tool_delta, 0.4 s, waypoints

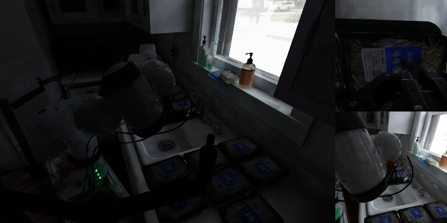R -100 534 909, 0 100 -4, -91 -2 -41, 16. Camera 673, 0 53 85, 100 0 0

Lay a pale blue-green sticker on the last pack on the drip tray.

R496498497501496500484
